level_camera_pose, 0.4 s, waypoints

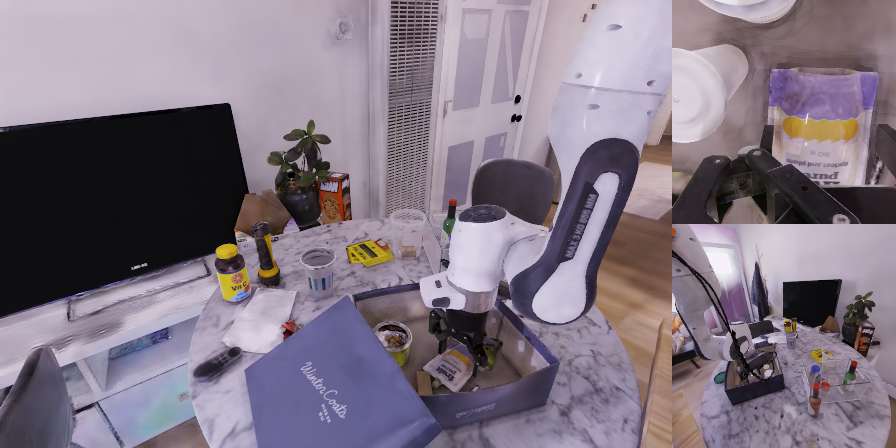R 227 575 477, 0 100 0, 65 0 -76, 74. Camera 600, -2 45 89, 100 5 0
R557644369500600500565500424074

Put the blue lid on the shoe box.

R557642369500600500566500424088
